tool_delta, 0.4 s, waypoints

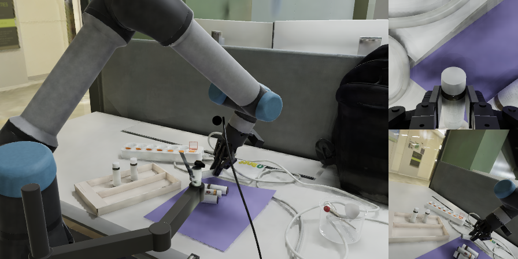R 71 513 1092, -44 90 1, 24 13 -96, 21. Camera 566, 0 33 94, 100 0 0

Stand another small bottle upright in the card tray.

R482495461516529440479
